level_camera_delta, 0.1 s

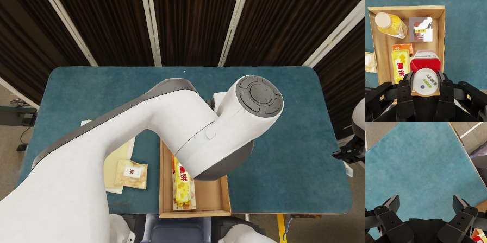R 463 549 145, 0 100 0, -59 0 -81, 85. L 103 565 136, -1 100 2, 100 1 3, 37. Camera 870, 1 93 36, 100 -1 0

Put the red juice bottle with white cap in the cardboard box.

R500500500500500500501 L504542496498499498463
